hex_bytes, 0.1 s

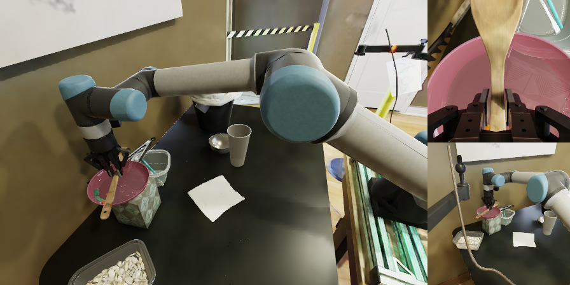R -330 465 472, 0 100 0, 99 0 17, 16. Camera 637, -2 60 80, 100 3 0

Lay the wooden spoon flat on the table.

7E38727247FE7FF869FE9
